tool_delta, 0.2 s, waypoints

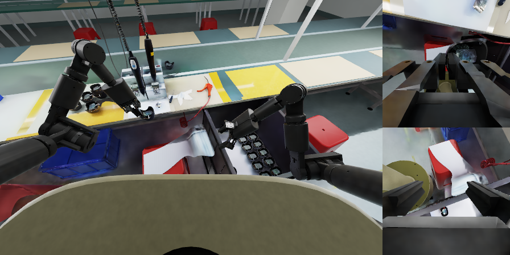R 144 560 337, -49 87 5, 10 1 99, 75. L -290 528 484, 20 98 6, 92 -21 33, 4. Base. Camera 645, 0 81 59, 100 0 0

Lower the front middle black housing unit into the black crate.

R552492510497500505502 L457532510501496513496 B500500500
